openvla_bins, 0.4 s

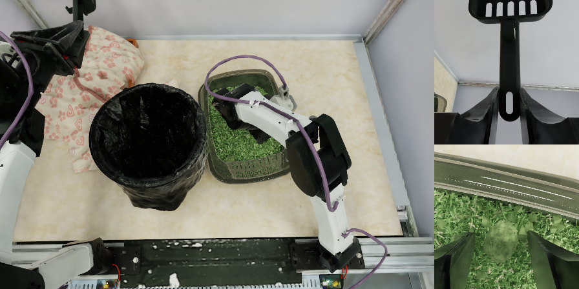R 160 -61 840, 71 -6 70, 37 88 -30, 59. L -281 -231 530, 24 -90 36, -3 -38 -92, 21. Camera 789, 1 -35 -94

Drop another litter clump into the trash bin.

128 128 127 128 130 128 15 128 128 128 128 128 128 0
